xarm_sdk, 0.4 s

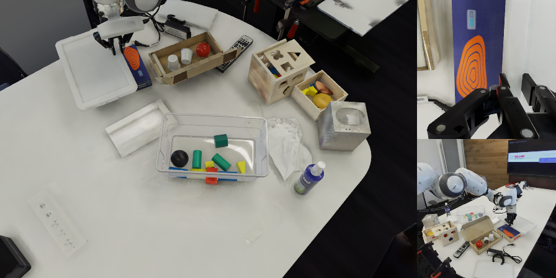R 777 -198 118, 11 -2 -99, 96 -27 11, 22. Camera 1058 588 941, -31 -34 -89, -74 67 0
arm.set_servo_cartesian([777.5, -197.7, 118.1, 173.6, -0.7, 74.2])
arm.set_gripper_position(217)

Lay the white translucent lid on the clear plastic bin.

arm.set_servo_cartesian([751.6, -106.5, 216.8, 175.2, -0.6, 86.0])
arm.set_gripper_position(0)
